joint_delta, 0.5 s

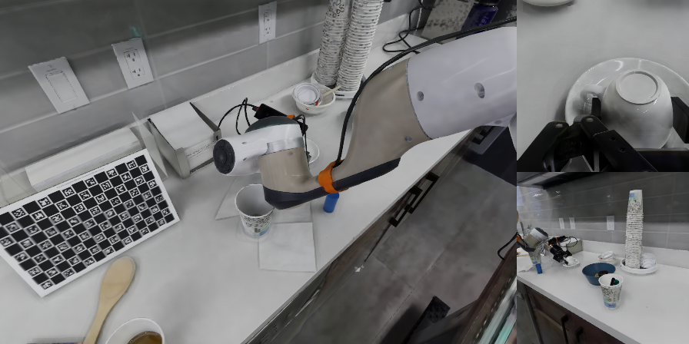R joints 38 52 -12 -80 -46 103 -49, 663 131 26, 15 -83 -54, -98 -19 0, 61. Camera 273 600 581, 52 -43 -74, -63 -78 1

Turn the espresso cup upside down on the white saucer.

R499506498510501496501465
